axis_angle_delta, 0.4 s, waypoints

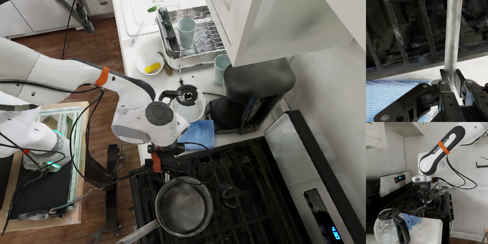R 501 -123 99, -1 1 -100, -100 8 1, 15. Camera 536 -408 958, 4 44 -90, 99 -10 0

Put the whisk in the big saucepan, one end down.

position: -4.6 -0.1 6.6; rotation: -1.00 0.01 0.01 2.0; gripper: 0.0
